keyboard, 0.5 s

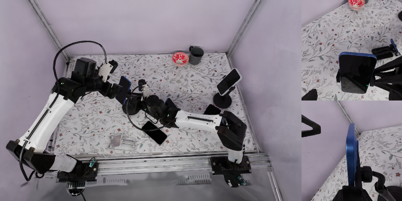R -98 749 417, -76 21 62, 62 54 57, 24. L -165 672 438, 51 70 51, 74 -6 -67, 94. Camera 971, 0 89 46, 100 -1 0

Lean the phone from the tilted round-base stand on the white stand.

R> x24
